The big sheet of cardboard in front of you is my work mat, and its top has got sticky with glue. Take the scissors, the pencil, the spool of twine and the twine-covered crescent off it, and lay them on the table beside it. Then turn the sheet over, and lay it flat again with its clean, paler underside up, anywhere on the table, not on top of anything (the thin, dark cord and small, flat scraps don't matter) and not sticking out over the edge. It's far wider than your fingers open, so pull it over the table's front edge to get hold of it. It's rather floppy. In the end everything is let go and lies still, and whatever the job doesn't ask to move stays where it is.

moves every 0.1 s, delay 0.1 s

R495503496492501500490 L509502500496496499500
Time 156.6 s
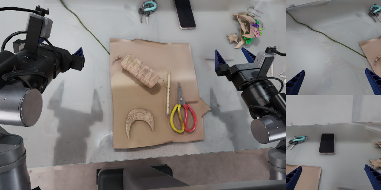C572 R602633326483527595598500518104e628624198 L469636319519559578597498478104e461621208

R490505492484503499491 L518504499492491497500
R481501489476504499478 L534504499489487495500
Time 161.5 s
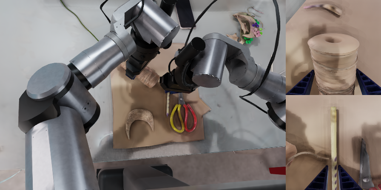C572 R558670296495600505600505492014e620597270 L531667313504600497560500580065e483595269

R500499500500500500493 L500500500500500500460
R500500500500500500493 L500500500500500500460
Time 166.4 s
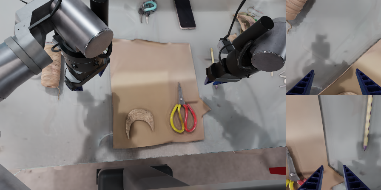C572 R594659301497600504600503502035e647582265 L492653294500600495567503574072e446582253

R470501453 L564500468501470501500e519510516
R471501453498498501505 L563500468500470501495e524508520
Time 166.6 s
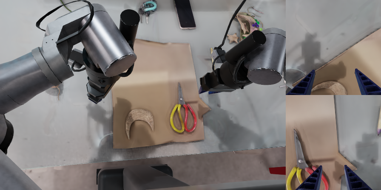C572 R587659292497600503600503502039e646584265 L505653288501600496547503588069e449585255

R472500453498498502500 L563499470501469501500
R474502457499498501505 L555507473501474501500
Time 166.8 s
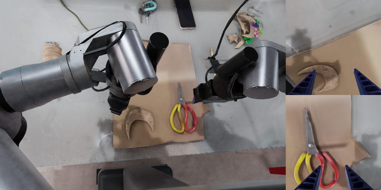C572 R581659283496600502600504503042e644587265 L517653281501600496524504597066e455587259

R475505459 L546516477500479500500
R484513474499499501500e490504504 L525525486500489500500e517507507
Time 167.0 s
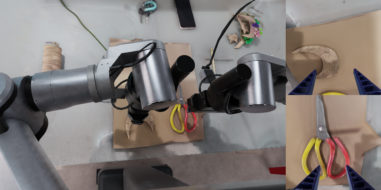C572 R576659275496600501600504503045e641589266 L528655276501600497505503600065e461592262

R494520488e497501502 L507530494e503500502
R501513499 L497519501
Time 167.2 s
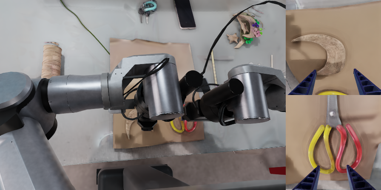C572 R572662270494600501600506504046e639591266 L532661273502600497500503600065e465594262

R500504498 L500506499
hold
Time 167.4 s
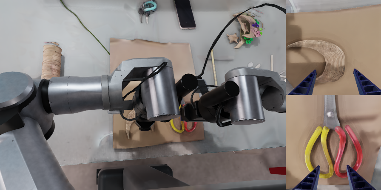C572 R572664270495600501600505504046e639591266 L532664273501600497499503600065e464594262

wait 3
R500503500 L500503500500499500500
R501505500 L499505500500497500500
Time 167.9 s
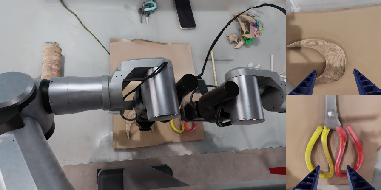C572 R572665270495600501600505504046e639591266 L532664273501600497499503600065e464594262

R500506499 L498506499499497500500
R500506499 L498506499499497500500e498495502
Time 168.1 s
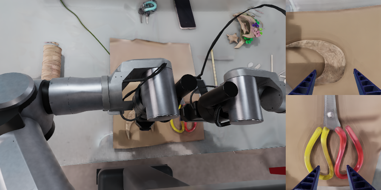C572 R572666270495600501600505504046e639591266 L532665274501600497497503600065e464594262

R500506500 L498505500e498493503
R500506500e499498502 L498504501
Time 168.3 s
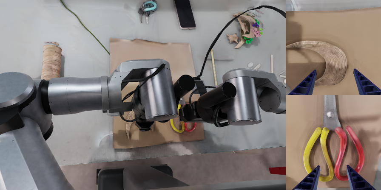C572 R572667270495600501600505504046e639592266 L532666273501600496495504600065e464593262

R500506499e499498502 L499505500
R501506500 L500505500
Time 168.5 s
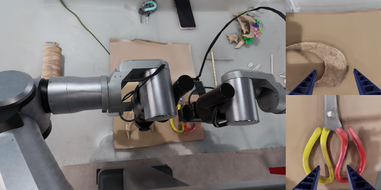C572 R572668269495600500600505504046e639592266 L531667274501600497495504600065e464593262

R501506501 L500505499
R501504500 L500504499
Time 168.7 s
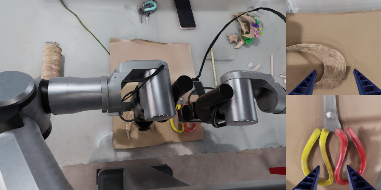C572 R572669270495600501600505504046e639592266 L531668274501600497495503600065e464593262

L500503499
L500503500
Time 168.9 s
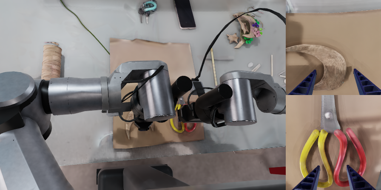C572 R573670270495600501600505504046e639592266 L531669274501600497495503600065e464593262

L500504500
L500504499
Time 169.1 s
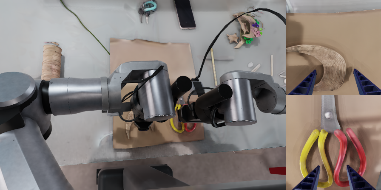C572 R573670270495600501600505504046e639592265 L531669274501600497495503600065e464594262

L501504499
L501504499e500498502
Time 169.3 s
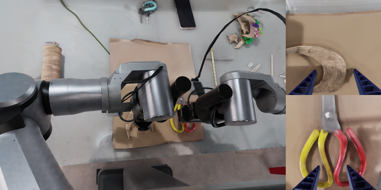C572 R573670270495600501600505504046e639592265 L531670274501600497495503600065e464594262

L500505499e500498502
L500500500
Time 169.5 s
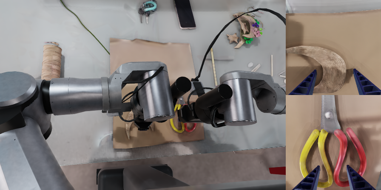C572 R573670270495600501600505504046e639592265 L531670274501600497495503600064e464593262

hold
L500499500
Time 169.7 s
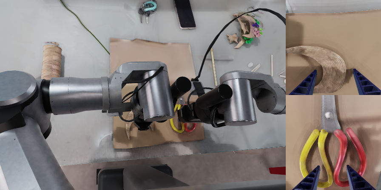C572 R573670270495600501600505504046e639592265 L531670274501600497495503600064e464593262

L499498500
hold
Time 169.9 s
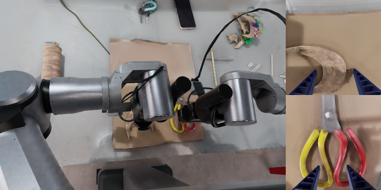C572 R573670270495600501600505504046e639592265 L531670274501600496495504600064e464593262

hold
R499501500 L501500500501500500485
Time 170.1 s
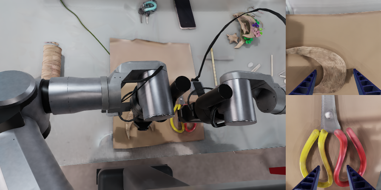C572 R573670270495600501600505504046e639592265 L531670274501600496495504600064e464593262

R499502500 L501500500501500500485
R499501500500500500460 L500501499500500500460
